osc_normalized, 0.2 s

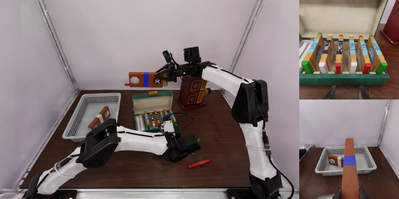R 454 -31 304, -1 98 -18, 100 0 -1, 21. L 284 -72 80, 94 11 -32, 14 -99 7, 32. Camera -176 10 659, 77 0 -63, 0 -100 0

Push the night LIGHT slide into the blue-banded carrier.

[0.000, -0.006, 0.012, 0.002, -0.007, 0.000, 1.00, 0.030, 0.008, -0.030, 0.011, 0.000, 0.008, 0.32]
